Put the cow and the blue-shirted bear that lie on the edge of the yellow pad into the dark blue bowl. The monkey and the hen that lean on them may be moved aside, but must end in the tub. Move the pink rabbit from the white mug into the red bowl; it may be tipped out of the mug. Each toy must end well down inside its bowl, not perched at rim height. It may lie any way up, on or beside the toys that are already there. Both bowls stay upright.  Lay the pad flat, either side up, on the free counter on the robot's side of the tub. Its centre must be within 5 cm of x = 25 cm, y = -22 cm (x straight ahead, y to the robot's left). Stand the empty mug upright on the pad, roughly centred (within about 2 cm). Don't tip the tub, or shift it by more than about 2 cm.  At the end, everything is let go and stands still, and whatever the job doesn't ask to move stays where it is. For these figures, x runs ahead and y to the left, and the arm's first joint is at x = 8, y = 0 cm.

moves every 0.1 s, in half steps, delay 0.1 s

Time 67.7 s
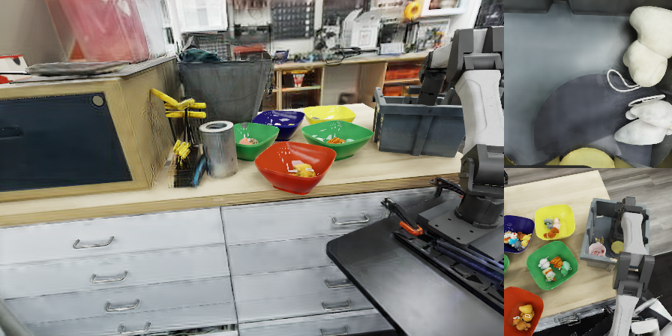C528 R649593462507598518593500464063

R509404524524500491500
R509406524524500491500
R509406524524500491500
R509410524524500491500
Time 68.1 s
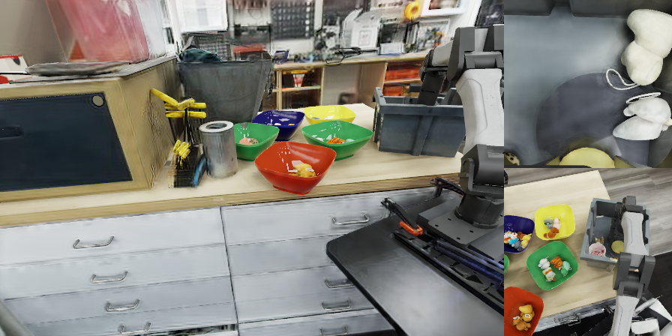C528 R649591462507598519593500464063

R509422521519500492500
R506444518515500493500
R506470513510500497500
R502492506
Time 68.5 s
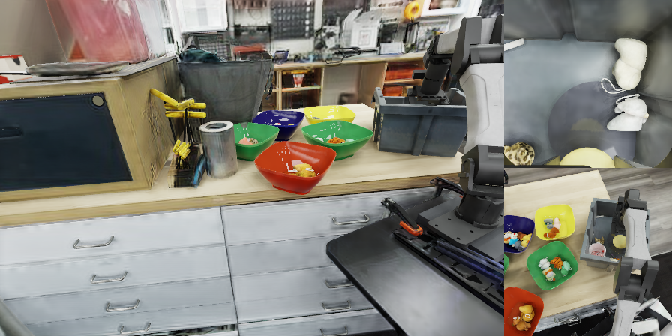C528 R650580464510596528593500464063

R501502504
R501502504
R501502504
R501502504
R501502504
R501502504
R501502504
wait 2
